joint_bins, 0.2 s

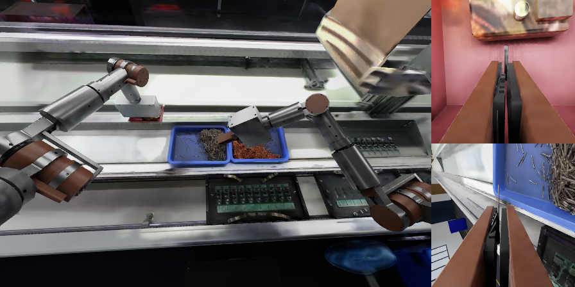R joints -54 95 82 -68 52 80 23, 498 73 142, 0 82 -57, 2 -57 -82, 2. L joints -142 -80 125 -39 -32 77 -24, 691 384 11, 13 0 -99, 0 -100 0, 2. Camera 196 132 597, 53 -7 -84, -5 -100 5

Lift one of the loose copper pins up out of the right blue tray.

128 127 127 128 128 128 129 0 126 127 128 131 128 127 129 0
